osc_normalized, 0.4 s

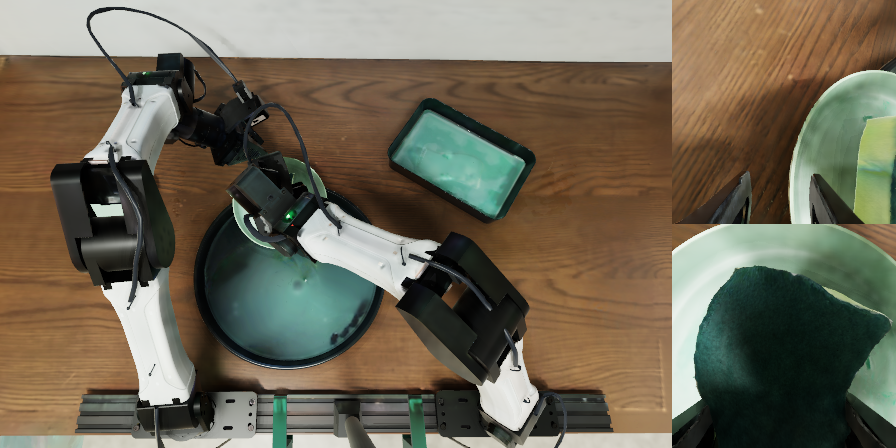R 370 123 67, 55 17 -82, 36 -93 5, 53. L 473 167 90, 10 -69 -72, -92 -34 20, 28. Camera 63 32 788, 34 -2 -94, 0 -100 2

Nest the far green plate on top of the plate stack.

[0.000, 0.000, 0.000, 0.000, 0.000, 0.000, 0.65, 0.001, 0.002, -0.004, 0.000, 0.000, 0.000, 0.39]
